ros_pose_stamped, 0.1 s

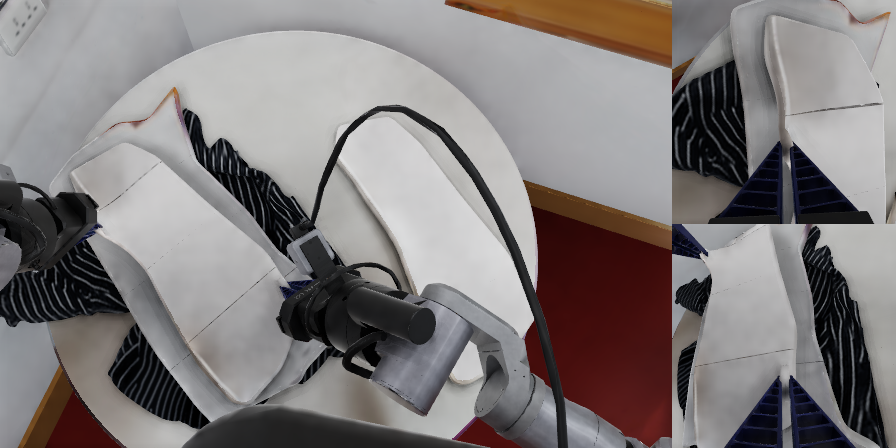R 326 96 107, 31 67 -68, 74 -62 -27, 9. L 362 392 105, 43 -1 -90, 72 -60 35, 10. Camera 143 -7 906, 34 6 -94, 18 -98 0
right_pose: {position: {x: 0.3262, y: 0.0961, z: 0.1068}, orientation: {x: -0.851, y: -0.337, z: -0.293, w: 0.277}}
right_gripper: {position: 0.0094}
left_pose: {position: {x: 0.3625, y: 0.3920, z: 0.1048}, orientation: {x: 0.874, y: 0.433, z: 0.196, w: 0.101}}
left_gripper: {position: 0.0095}

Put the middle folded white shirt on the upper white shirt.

right_pose: {position: {x: 0.3231, y: 0.0927, z: 0.0961}, orientation: {x: -0.851, y: -0.337, z: -0.292, w: 0.276}}
right_gripper: {position: 0.0000}
left_pose: {position: {x: 0.3557, y: 0.3853, z: 0.0879}, orientation: {x: 0.875, y: 0.434, z: 0.190, w: 0.103}}
left_gripper: {position: 0.0000}
